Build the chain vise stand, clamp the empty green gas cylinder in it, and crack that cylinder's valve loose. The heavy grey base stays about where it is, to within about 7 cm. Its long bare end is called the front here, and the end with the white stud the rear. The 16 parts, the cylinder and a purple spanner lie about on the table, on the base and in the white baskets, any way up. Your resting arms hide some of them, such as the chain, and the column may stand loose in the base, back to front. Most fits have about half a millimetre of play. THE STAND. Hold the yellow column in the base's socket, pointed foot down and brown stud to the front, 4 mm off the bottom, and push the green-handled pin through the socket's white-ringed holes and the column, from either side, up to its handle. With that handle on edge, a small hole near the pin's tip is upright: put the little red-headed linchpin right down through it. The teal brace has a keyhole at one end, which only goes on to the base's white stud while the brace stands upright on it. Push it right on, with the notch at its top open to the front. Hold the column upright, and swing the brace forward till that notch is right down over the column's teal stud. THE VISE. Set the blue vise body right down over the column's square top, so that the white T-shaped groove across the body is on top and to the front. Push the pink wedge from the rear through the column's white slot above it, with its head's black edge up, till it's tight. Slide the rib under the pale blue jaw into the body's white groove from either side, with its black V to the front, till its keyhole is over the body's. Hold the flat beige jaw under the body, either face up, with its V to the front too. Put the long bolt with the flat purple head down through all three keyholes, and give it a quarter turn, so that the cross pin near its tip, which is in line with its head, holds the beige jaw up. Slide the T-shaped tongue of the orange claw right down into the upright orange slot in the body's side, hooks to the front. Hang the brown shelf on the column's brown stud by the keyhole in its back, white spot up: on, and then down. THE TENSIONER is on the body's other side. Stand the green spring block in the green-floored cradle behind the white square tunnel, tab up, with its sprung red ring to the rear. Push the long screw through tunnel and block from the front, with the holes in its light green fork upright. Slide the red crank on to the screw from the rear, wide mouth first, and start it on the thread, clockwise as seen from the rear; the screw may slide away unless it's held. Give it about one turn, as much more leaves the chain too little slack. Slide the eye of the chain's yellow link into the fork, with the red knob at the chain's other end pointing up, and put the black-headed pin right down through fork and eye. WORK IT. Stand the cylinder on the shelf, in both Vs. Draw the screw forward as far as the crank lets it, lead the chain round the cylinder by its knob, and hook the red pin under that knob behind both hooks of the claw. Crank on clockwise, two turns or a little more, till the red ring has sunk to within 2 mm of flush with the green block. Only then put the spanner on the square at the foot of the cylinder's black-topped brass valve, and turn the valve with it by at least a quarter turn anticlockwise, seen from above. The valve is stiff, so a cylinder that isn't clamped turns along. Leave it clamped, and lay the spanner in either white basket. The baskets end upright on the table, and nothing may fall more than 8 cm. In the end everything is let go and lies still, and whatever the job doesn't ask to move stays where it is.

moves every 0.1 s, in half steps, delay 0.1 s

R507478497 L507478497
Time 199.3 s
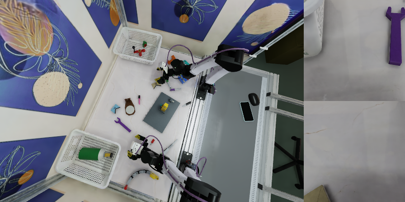C576 R503695349410544507515515598093 L464698221418546533541508591093

R515456496 L515454496
R526418492 L526418492
R530388491 L532390491
R539380484502498490500 L546384491496502489500
R548384479502496478500 L556388491492502476500
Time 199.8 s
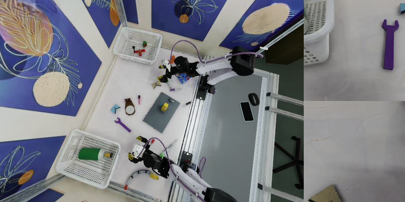C576 R507683348410542507514514598093 L468685220417544534541508591093

R566400470502494462500 L571402487488504464500
R579420462502492452500 L586420482483504455500
R592436458503492444500 L597438477478504446500
R598440459504494440500 L605440479479504442500
R604436460506494438500 L607434475479504444500
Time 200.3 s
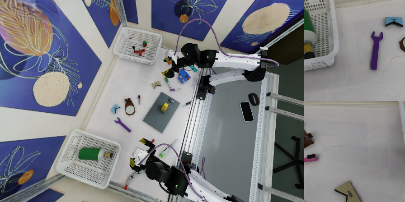C576 R515657343416554505512511599093 L477658219424555534544507589093

R607430463506494440500 L610430471479502444500
R604440468506494440500 L608438473479502444500
R602454470506494438500 L604448472479502444500
R593470475505496442500 L596466471480502450500
R586476480506496450500 L586472471483500457500
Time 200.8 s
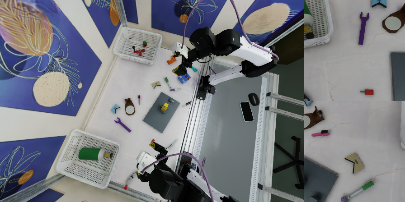C576 R527636335432573503509504599093 L491637217440574531549503587093

R568496491504500462500 L567494476487500467500
R553508497502502474500 L548506481490498476500
R538514500501502482500 L533514485493498483500
R524508500502502488500 L522506491496500489500
R516502499501502494500 L515498494
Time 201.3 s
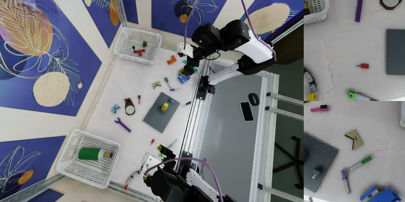C576 R535634334445583504508501600093 L499635215452584525549502587093

R512500500 L511494498
R508498499 L509494497
R506496501 L504498499
R502494500
R500496498
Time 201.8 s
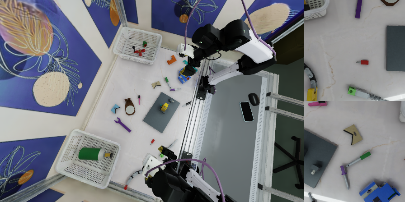C576 R537635334447585505508500600093 L500635214453585525549502587093

hold
hold
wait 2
R499506496503492494500
R497512491508486491500
R495520483513476484500
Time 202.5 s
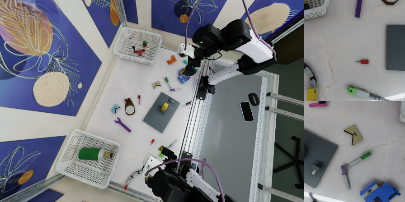C576 R537635333447585504508500600093 L500635214453585525549502587093

R493526479517466481500
R494530477520460477500
R498532477522456475500
R500530476524454476463
R502530476525454474463
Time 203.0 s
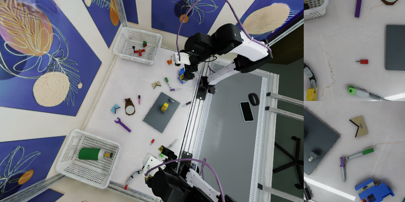C576 R535640328457590502487491599085 L501635214454585525549501587093

R504530476525452474480
R504532476527452474500
R504532474526452476500
R503530472526450478500
R499528471526450480500
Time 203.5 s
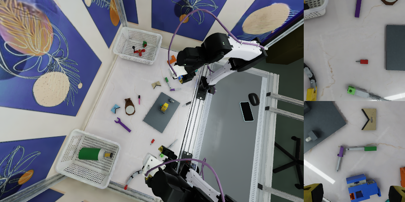C576 R534645321469595505458482589056 L501635214454585525549501587093

R497528469527450482500
R500530465529450482500
R504532464529452482500
R508532463531452485500
R512534463531454485500
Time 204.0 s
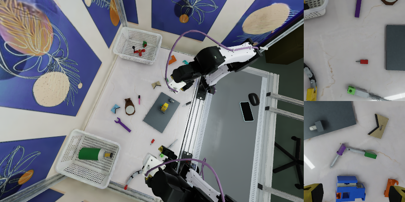C576 R533650311474596510432474569056 L501635214454585525549501587093

R522538463535454485500
R528542466537454486500
R531544469537454486500
R531540473536454488500
R528536476536454488500
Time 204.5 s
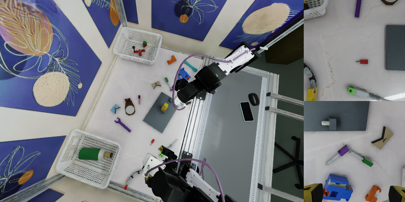C576 R537654300473595517414468541056 L501635214454585525549501587093

R526534478536454488500
R521534483536454488500
R518534489539454486500
R515534492539454484500
R511534494541452484500
